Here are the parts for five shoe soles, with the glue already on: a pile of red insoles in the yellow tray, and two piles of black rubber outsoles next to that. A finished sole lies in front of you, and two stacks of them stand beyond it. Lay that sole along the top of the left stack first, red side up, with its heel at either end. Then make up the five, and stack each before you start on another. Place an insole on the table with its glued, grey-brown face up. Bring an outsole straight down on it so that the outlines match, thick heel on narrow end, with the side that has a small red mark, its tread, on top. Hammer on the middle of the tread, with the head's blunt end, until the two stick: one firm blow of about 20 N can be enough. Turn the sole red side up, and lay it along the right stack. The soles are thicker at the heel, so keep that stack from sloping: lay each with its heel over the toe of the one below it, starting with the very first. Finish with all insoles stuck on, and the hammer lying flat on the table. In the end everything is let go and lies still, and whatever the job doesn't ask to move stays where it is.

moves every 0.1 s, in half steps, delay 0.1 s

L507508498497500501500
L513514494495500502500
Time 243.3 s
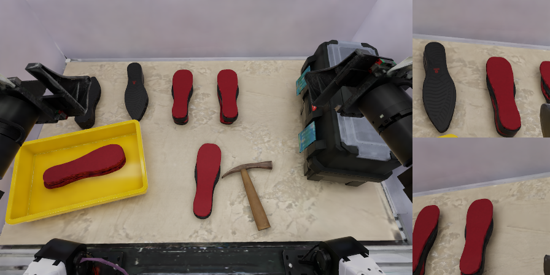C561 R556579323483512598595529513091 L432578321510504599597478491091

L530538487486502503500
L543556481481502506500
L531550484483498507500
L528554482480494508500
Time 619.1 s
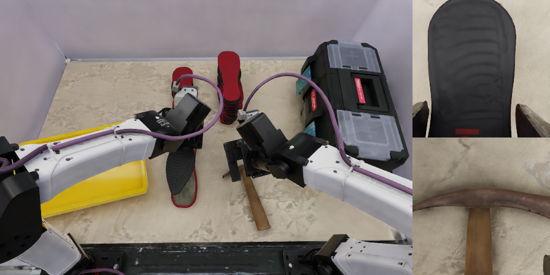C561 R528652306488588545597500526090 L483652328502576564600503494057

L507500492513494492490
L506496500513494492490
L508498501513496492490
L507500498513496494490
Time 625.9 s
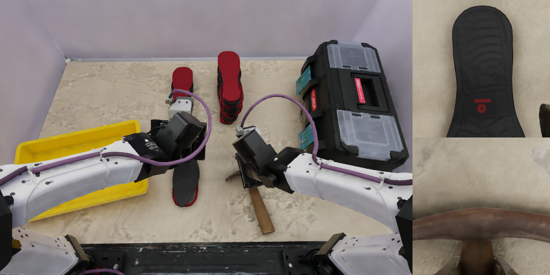C561 R531668303493592540597497524022 L478649323510570571599498488090

R442412524504498542490 L457436478524560485500
R434414525503498552490 L464432481530564483500
R424418522498498559490 L470432478531566484500
R417418519496496564490 L471434475531568484500
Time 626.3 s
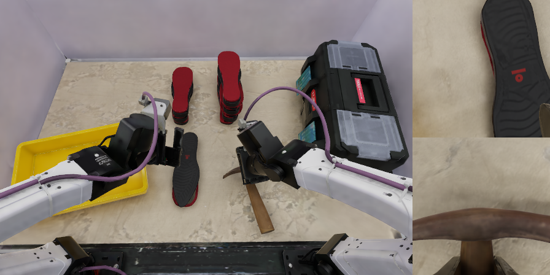C561 R527662303481591536597512523022 L467642319530562572594493467090

R410412519496494569490 L472434471531570484500
R405406521500494572490 L473436469531572484500
R400400524503494575490 L473438463533574484500
R394392528505494580490 L476444453533578486500
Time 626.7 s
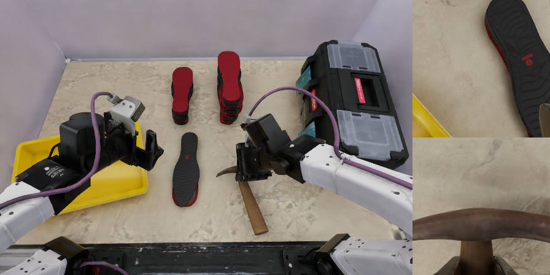C561 R521659302462589527592534518022 L457633318550550570584490447090

R393388532504494582490 L477450445530578487500
R394386530504494582490 L479452439528580487500
R396388524504492582490 L482450438528582487500
R397390520504490582490 L482438438531582484500
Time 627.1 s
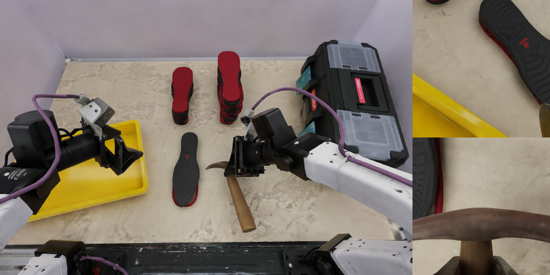C561 R511652303441577524581558513022 L448629314568542560569491428090

R401394515502490584490 L488432445534578482500
R407398511498488582490 L492438444532570482500
R410400508498488582490 L507452445526558482500
R413394507501486581490 L514460450522546480500
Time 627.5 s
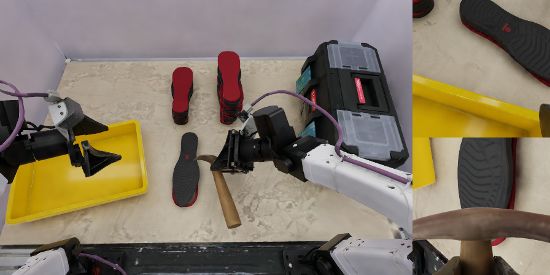C561 R502646305423560521563578506022 L441622311583535543546497411090

R428398506507486568490 L520466456518532481500
R435392504510486565490 L520468467515520482500
R440392502512486562490 L519470477514512484500
R444396497512484560490 L516468486514508486500
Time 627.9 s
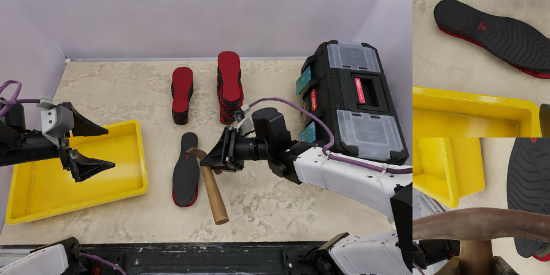C561 R495642307413545522546589500022 L442622307589532533536499407090

R450406491513482552490 L513468492512506485500
R456410486515482548490 L513468494510504484500
R460410486518482545490 L511470498509502486500
R463412485518484545490 L509476499506502489500
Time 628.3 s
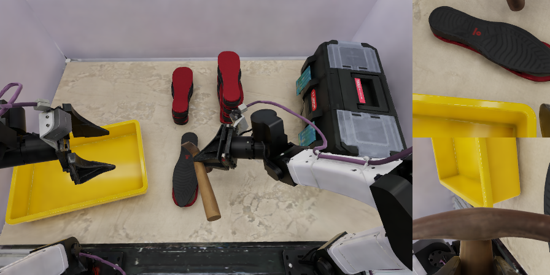C561 R491639308408534521534594496022 L443620306590529532534500406090

R465414485519484543490 L506482500505500493500
R472418484518484538490 L504488499
R474418484521484537490 L502494501
R476418483521484535490
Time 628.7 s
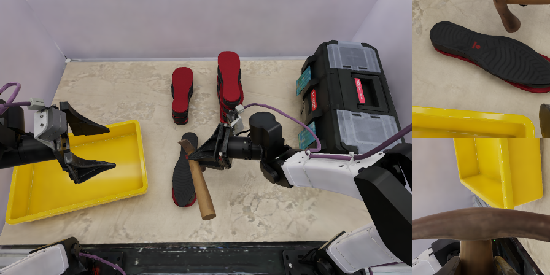C561 R488638308406527521526596494022 L444617306591525533533502406090

R479424482523484532490 L499506502
R483428481522484527490 L497508501
R486430480523484525490 L497506501
R488434481522484523490 L498508499
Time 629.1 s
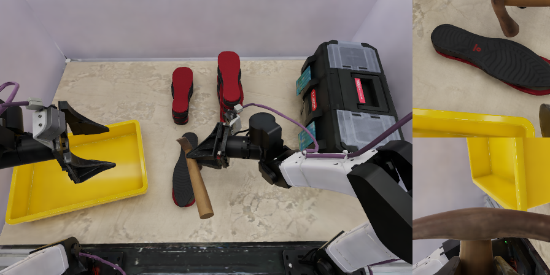C561 R487636308405523521522597494022 L444617306591524533534502406090

R490436481522484523490 L498506499
R490438481522484521490 L498506499
R488440485522486521490 L498506499
R491446490521490518490 L498506499
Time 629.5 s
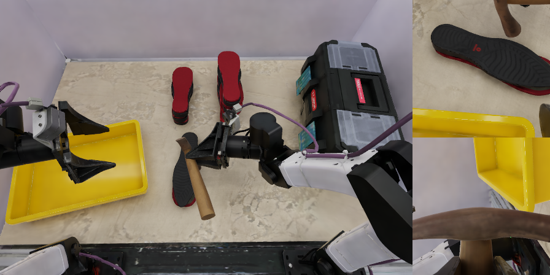C561 R486634306403520517520598496022 L444617306591524533534502406090

R493452495520494516490 L500506500
R497462503517498512490 L500506500
R498470506514502509490 L500506500
R499478508511504506490 L500506500
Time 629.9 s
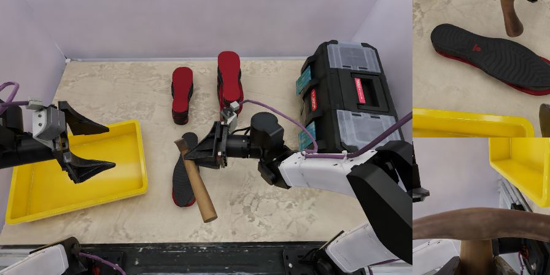C561 R485630305402514514514599502022 L444617306591524533534501406090

R499484508508504503490 L500506500
R500490506 L500506500
R500496506 L501506498
R500500506 L501504498
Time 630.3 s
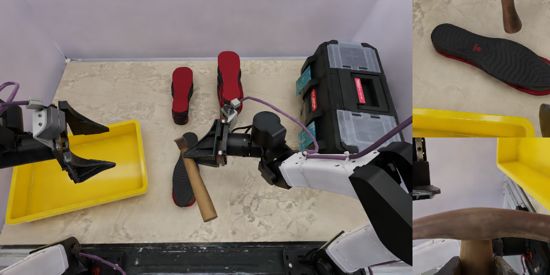C561 R485628305402511514512599505022 L444617306591524533534501406090

R500504506 L501504498
R500504506
R501504504
R501504503
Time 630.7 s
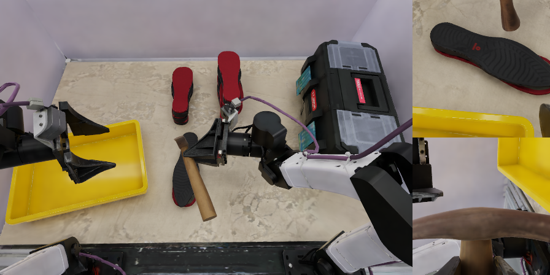C561 R485628306402511516512599505022 L444617306591525533534501406090

hold
hold
hold
hold
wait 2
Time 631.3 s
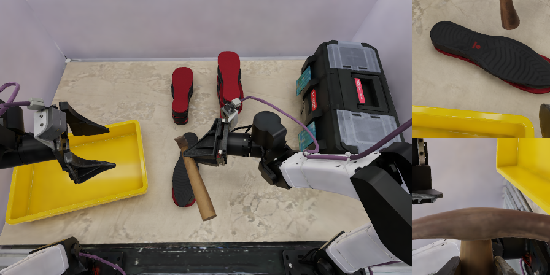C561 R485628306402512516513599505022 L444618306591525533534501406090

hold
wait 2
R499528502501504498490
R501558504499508496490
R502588505500512494490
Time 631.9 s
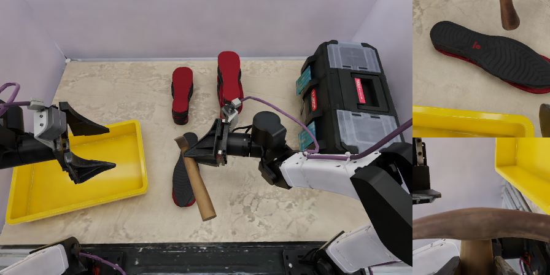C561 R485628306402512517513599505022 L444618306591525533534501406090

R502590501498510493490
R510600491498506495490
R517590483
R523588478506500502490
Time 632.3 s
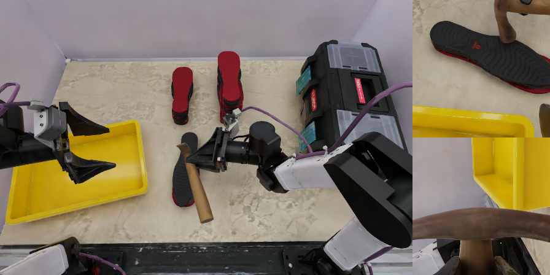C561 R486642306403516520517598502022 L444618306591525533534501406090

R522576480
R505514493
R488466504492502493490
R489418507488502491490
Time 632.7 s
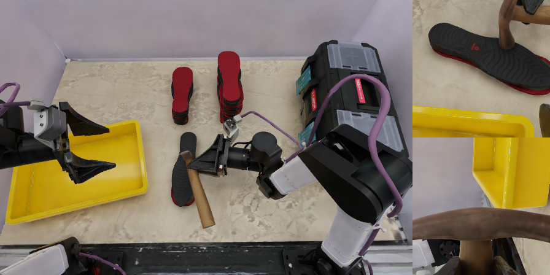C561 R487643305403512520513599508022 L444618306591525533534501406090

R490376509491504495490
R468400523
R447452534491500495490
R452546532484500490490
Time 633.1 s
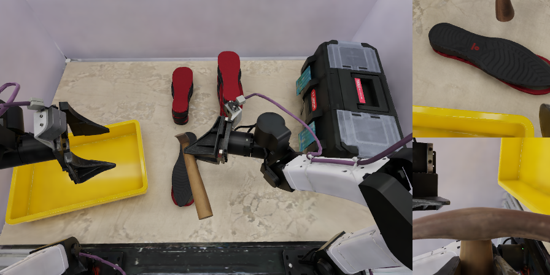C561 R483621308402507521510599514022 L444618306591525533534501406090

R470612519479502486490
R491642507481502487490
R498608499489502494490
R508588490
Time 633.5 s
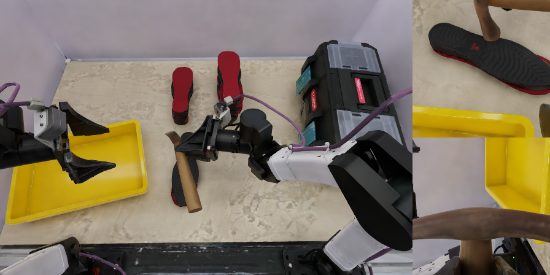C561 R480638311404518520518598502022 L444618306591525533534501406090

R516574485505500504490
R522580480506500506490
R522572480
R505516493
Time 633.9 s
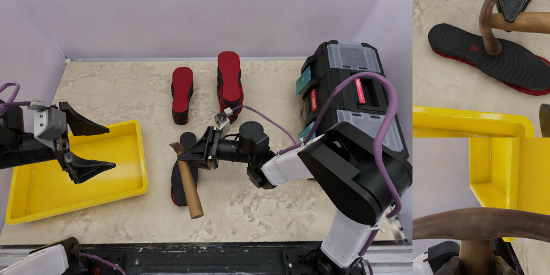C561 R481643309403511520513599509022 L444618306591525533534501406090

R490468505489502494490
R489420507486502491490
R492376510489504494490
R490394475
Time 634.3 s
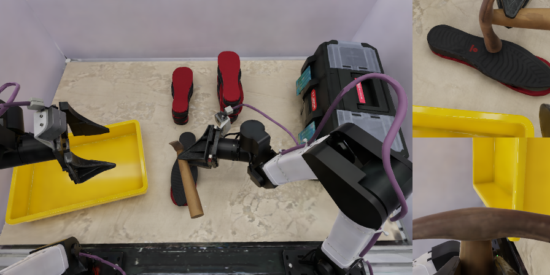C561 R481635311403514521515599506022 L444618306591525533534501406090

R487444442
R485510429488500493490
R492580446481500489490
R502612475481502489490
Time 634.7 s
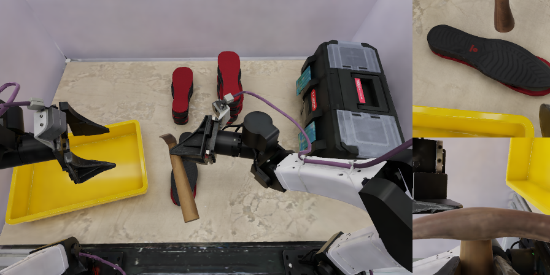C561 R478624301402511518513599510022 L444618306591525533534501406090

R504618499488506493490
R502596507492506497490
R511584500497506501490
R520568492504504508490
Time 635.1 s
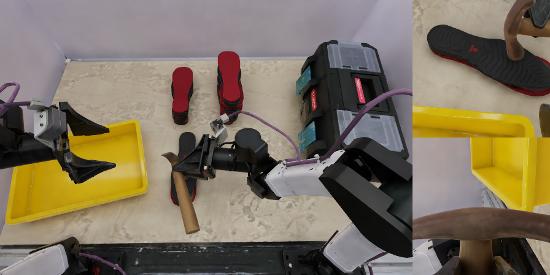C561 R478642301404520519521598502022 L444618306591525533534501406090

R524572485505502510490
R524564485504502508490
R507512498
R492464510490504492490
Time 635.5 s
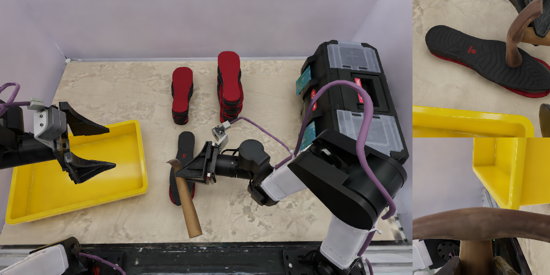C561 R479644299402509518511599510022 L444618306591525533534501406090

R491418514487506489490
R493374514490504492490
R496400511494504498490
R499456504493502495490
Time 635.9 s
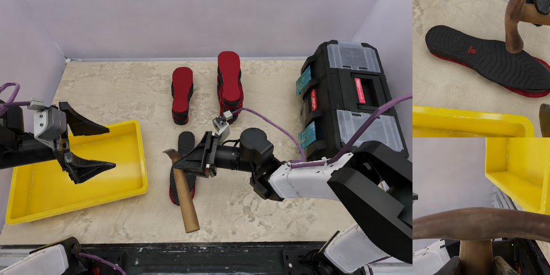C561 R479626301403510521512599510022 L444618306591525533534501406090

R499520502486502491490
R500552500482502485490
R499540502486502491490
R499530504491502495490
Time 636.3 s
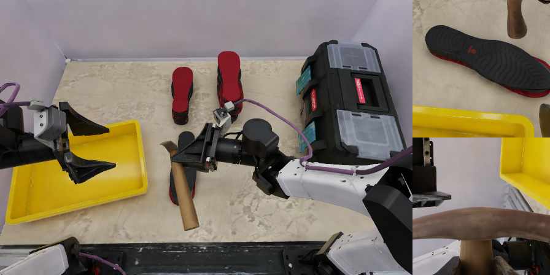C561 R479625301403513521515599507022 L444618306591525533534501406090

R497522503495502496490
R497514501
hold
R499498496
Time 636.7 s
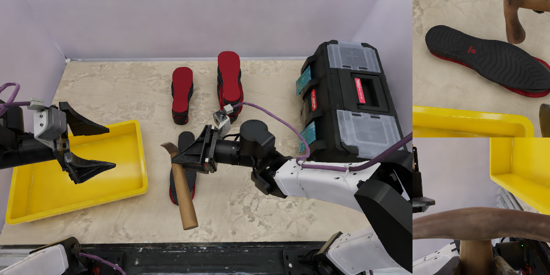C561 R479629302404516522517598504022 L444618306591525533534501406090

R499498496
R499498496
R499498496
hold
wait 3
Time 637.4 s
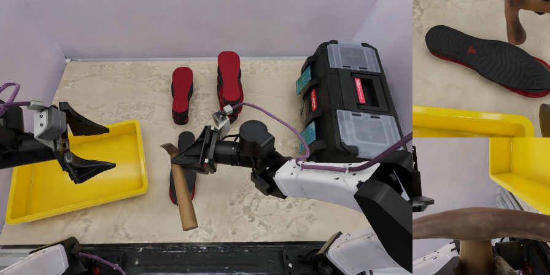C561 R479629302404516521517598504022 L444618306591525533534501406090

R500496500
R500496500
hold
hold
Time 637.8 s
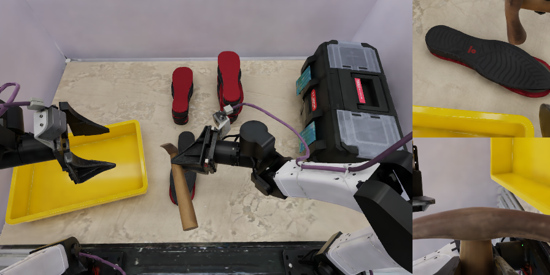C561 R479629302404515521517598505022 L444618306591525533534501406090

hold
hold
R504502501499500497490 L503502503500498500500
R508506501500500494490 L506506506497494501500
R520514503504500484490 L516514514494486504500
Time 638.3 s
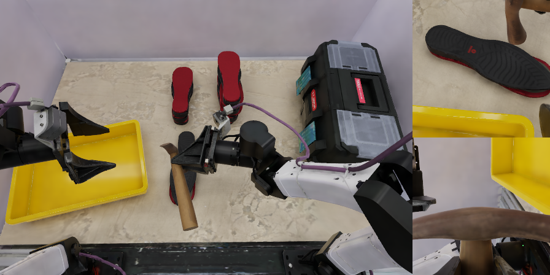C561 R479628302404515521517599505022 L444618306591525534535500406090

R531522503507500475490 L525520524488478509500
R547530504511500464490 L534528540485468512500
R559532508514500454490 L536530560480456514500
R568538512516502449490 L535534574477444515500
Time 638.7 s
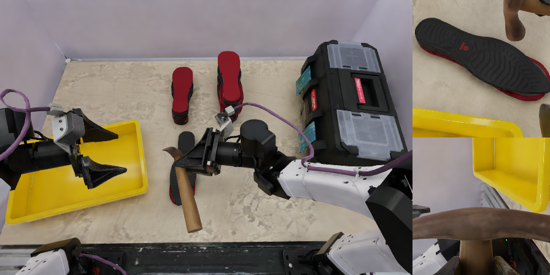C561 R483632301406526522528596507022 L451623305587532537541496409090

R570542512517502442490 L533534584477436515500
R570542512519500441490 L530534587479432516500
R571540511519500441490 L528532587481430517500
R572540511517500440490 L526536588483428517500
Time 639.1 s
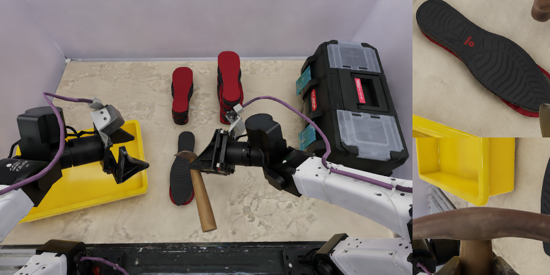C561 R492639302415546526551585513022 L460630311575546548558489420090

R578542509517500440490 L526540586483428517500
R579540509516498438490 L526532588487428519500
R581536510518498438490 L529518591490428516500
R581532510518498438490 L534504595495428515500
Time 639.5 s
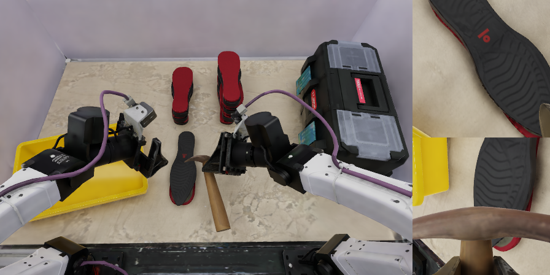C561 R501646303430565531571568518022 L466642316554564554578486439090

R584530509518498438490 L536502594497430514500
R585530507518498438490 L538506588495432513500
R586530508516500438490 L537514581493432514500
R585528507516498438490 L535520574490434516500
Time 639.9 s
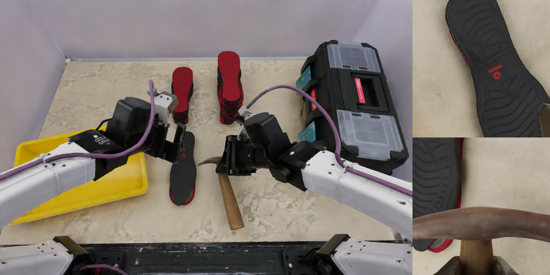C561 R511653305449578538586546521022 L474646325534573560591490461090

R583526505516498438490 L535524568489434517500
R581526506516498438490 L528522559490440516500
R583528506514498437490 L522520551492446516500
R577536504510498442490 L510512538495458513500
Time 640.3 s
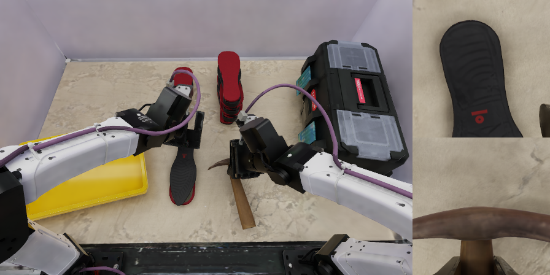C561 R518657307467583545594524524022 L482652332514580558599495484090

R574542501506500447490 L502506530500466511500
R563540495501500456490 L496500522504476508500
R555542490498498463490 L495494519506484506500
R547544487498498470490 L499492521509488505500
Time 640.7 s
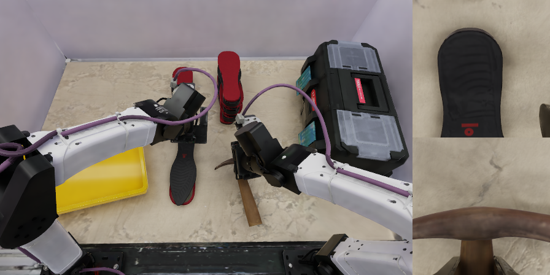C561 R523660308479585549597511524022 L482654333505583555600497495090

R543544486497498473490 L501490522509492505500
R539538486496498475490 L502490524511492506500
R536534489495498477490 L504490525511494504500
R533530491497496480490 L503490520509494503500
